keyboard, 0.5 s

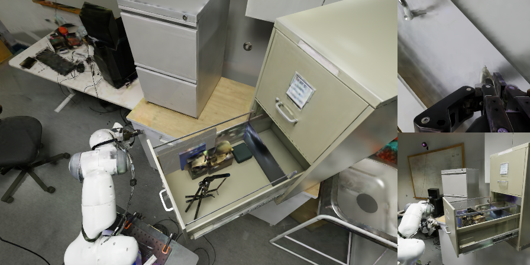R -384 1224 848, 64 52 56, -69 71 12, 0. Camera 1117, 0 82 57, 100 0 0

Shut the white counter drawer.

> d6 w13
